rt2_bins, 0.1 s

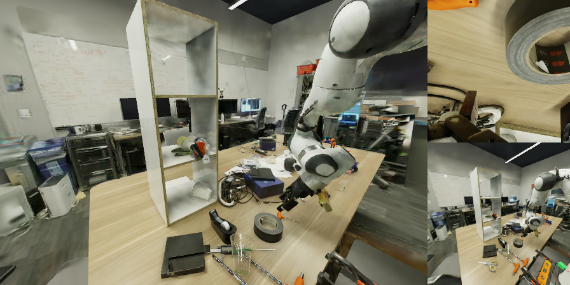R 470 -217 126, 50 24 -83, -43 90 0, 80. Camera 162 370 601, 78 -55 -28, -58 -82 -1

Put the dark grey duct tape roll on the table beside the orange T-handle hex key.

0 128 128 128 128 128 128 0
